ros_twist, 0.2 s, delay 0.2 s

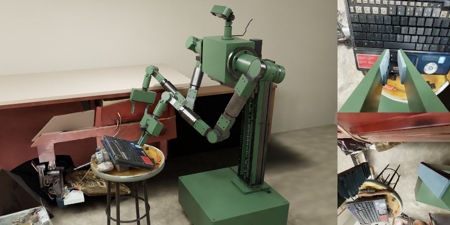R 394 -398 128, 28 1 -96, -96 -3 -28, 86. L 496 23 111, 52 5 -85, 12 -99 2, 15. Camera 938 1681 909, -32 -88 -34, -94 34 0

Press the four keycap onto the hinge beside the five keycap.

right_twist: {linear: {x: 0.000, y: 0.000, z: 0.000}, angular: {x: 0.00, y: 0.00, z: 0.00}}
right_gripper: {position: 0.086}
left_twist: {linear: {x: 0.139, y: 0.046, z: 0.013}, angular: {x: 0.02, y: -0.33, z: -0.12}}
left_gripper: {position: 0.000}
